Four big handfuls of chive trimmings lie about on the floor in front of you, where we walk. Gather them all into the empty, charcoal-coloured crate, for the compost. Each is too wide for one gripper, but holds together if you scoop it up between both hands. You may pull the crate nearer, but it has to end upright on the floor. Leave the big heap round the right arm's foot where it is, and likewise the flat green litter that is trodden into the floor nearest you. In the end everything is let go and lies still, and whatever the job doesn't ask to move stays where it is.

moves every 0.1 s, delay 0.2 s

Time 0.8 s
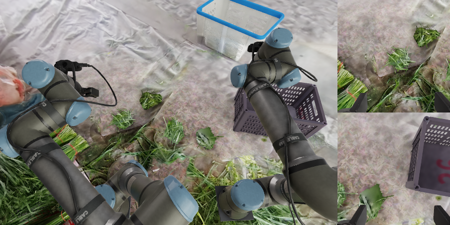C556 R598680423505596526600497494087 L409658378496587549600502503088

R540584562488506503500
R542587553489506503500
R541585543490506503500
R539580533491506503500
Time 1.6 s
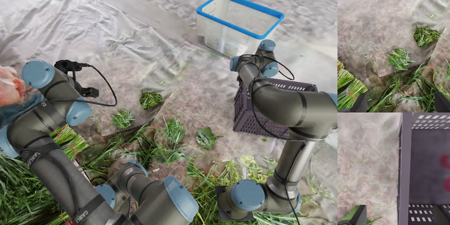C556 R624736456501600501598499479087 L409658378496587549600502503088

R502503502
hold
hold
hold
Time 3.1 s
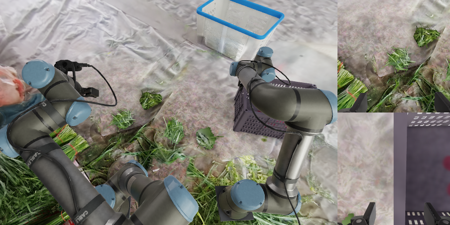C556 R625746457500600500598500478066 L409658378496587549600502503088

R500505499500500500487
R499505500500500500487
R499506500500500500487
R499506500
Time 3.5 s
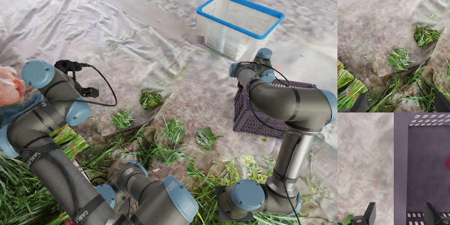C556 R625748457500600500598500478055 L409658378496587549600502503088

R500505500
R500504500
R500504500
R499504500
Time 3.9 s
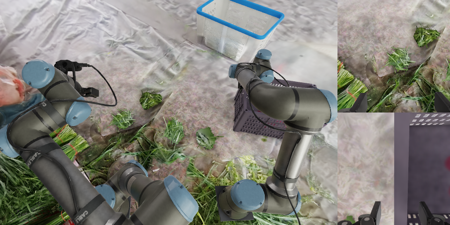C556 R625749457500600500598500478053 L409658378496587549600502503088

R499504499
R499503499
R500502500500500500491
R500502500500500500491
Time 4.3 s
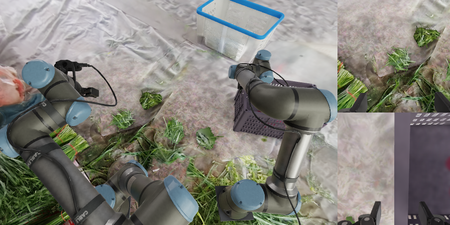C556 R625750457500600500598500478053 L409658378496587549600502503088

R500503500500500500491
R500503500
R500504500
R500504500
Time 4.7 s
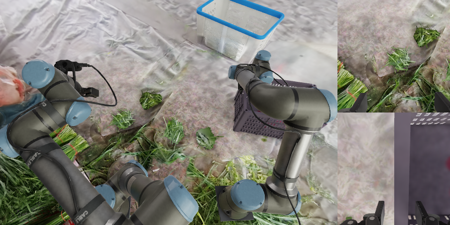C556 R625751457500600500598500478044 L409658378496587549600502503088

R500503500
R500503500
R500502499500500500460
R500502499500500500460
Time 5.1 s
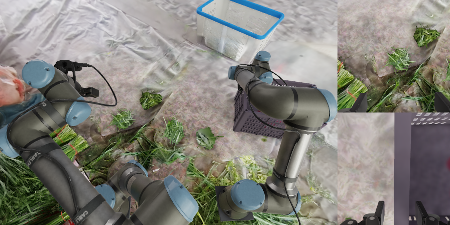C556 R625752457500600500598500478044 L409658378496587549600502503088

R499501499500500500460
R500500500500500500472
R501500500500500500487
R501500500500500500487
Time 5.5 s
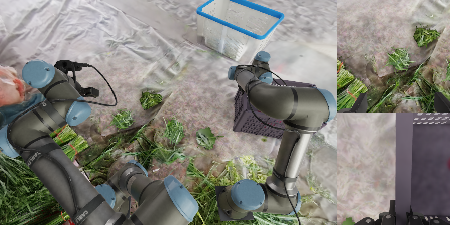C556 R625752457500600500598500478013 L409658378496587549600502503088

R501500500500500500487
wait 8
R496499503
R492499505
R487498508
R483498511
R500500500
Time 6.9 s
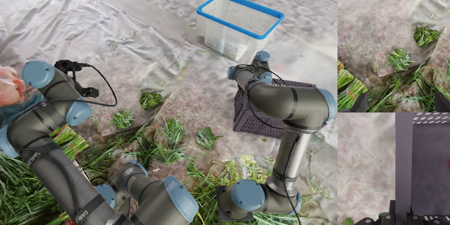C556 R624752458500600499598500478013 L409658378496587549600502503088

R500500500500500500490
R505500495
R510500493
R509500493
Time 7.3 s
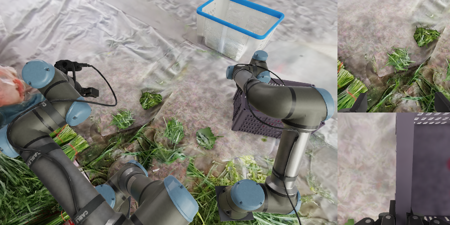C556 R623752459501600499598499478013 L409658378496587549600502503088

R508500495
R506500496
R505500498
R504500498
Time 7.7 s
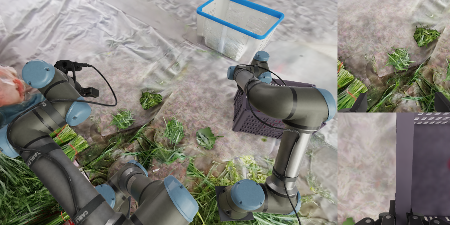C556 R624753457500600499598500479013 L409658378496587549600502503088

R504500498
R504498498500500500490
R503495498501500501490
R502491499501500502490
R500488501
R497488504501500502490
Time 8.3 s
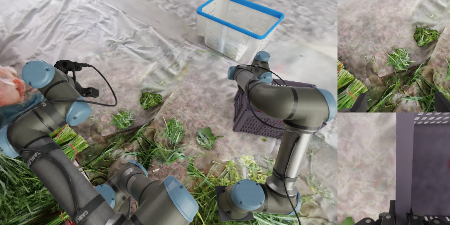C556 R625752457499600499598501479013 L409658378496587549600502503088

R493489506
R488491510
R485493511
R487494510
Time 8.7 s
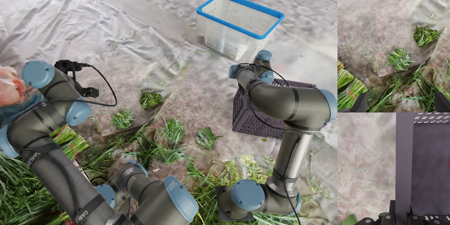C556 R624750457498600499598502478013 L409658378496587549600502503088

R487497508
R486497509
R483497511
R500500500500500500490
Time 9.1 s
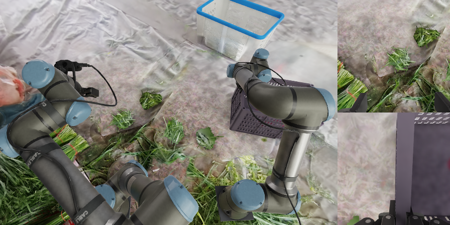C556 R620750460497600499598502479013 L409658378496587549600502503088

R500500500
R505497500
R504499499
R505498499
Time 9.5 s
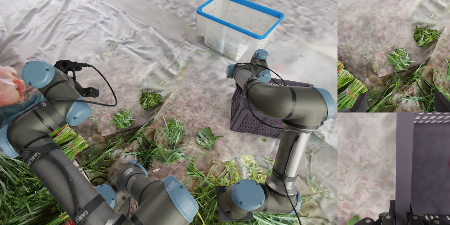C556 R620751459497600499598502479013 L409658378496587549600502503088

R503497500
R503497500
R503497500
R502496501
R500495501502501499490
R499494502
R498493503
R496493504
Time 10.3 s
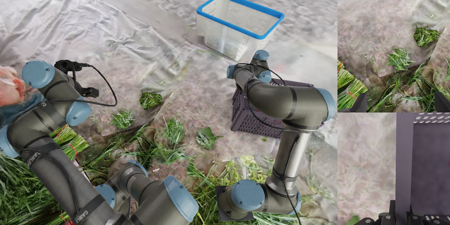C556 R621751458498600500598502478013 L409658378496587549600502503088

R494492505
R492492506
R492492507
R491493507
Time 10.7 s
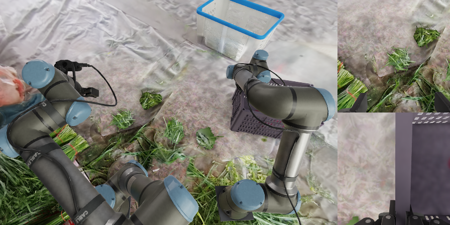C556 R620751459498600499597501478013 L409658378496587549600502503088

R490494508
R489496508
R489496508
R489497507
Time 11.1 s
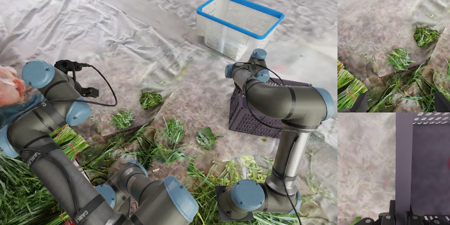C556 R618750460498600500597502478013 L409658378496587549600502503088

R488496508501501501490
R487497508
R487496508
R487497507
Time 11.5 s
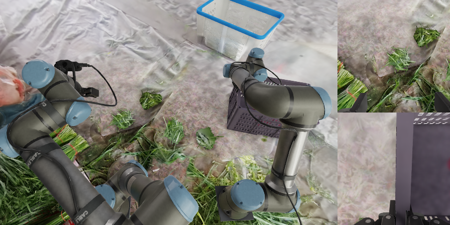C556 R615750462498600500597502477013 L409658378496587549600502503088

R487496508
R487497508
R487496508
R487497508
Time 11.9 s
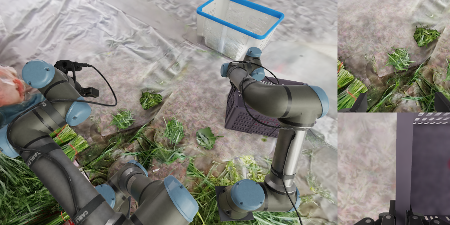C556 R611750464498600500597502477013 L409658378496587549600502503088

R487496508
R487497508
R487496508501501500490
R489497506
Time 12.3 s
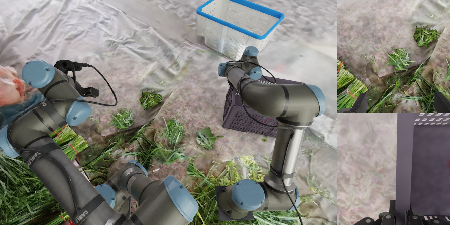C556 R607750465498600500597502477013 L409658378496587549600502503088

R490496506
R490497506
R487497507
R486496507
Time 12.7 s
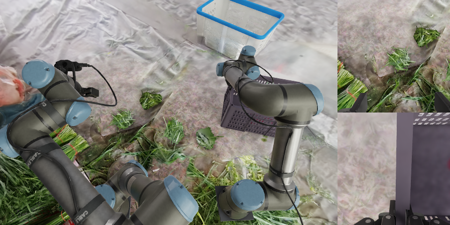C556 R604750467498600500597502476013 L409658378496587549600502503088

R486496507
R487496507
R487497507
R487497507
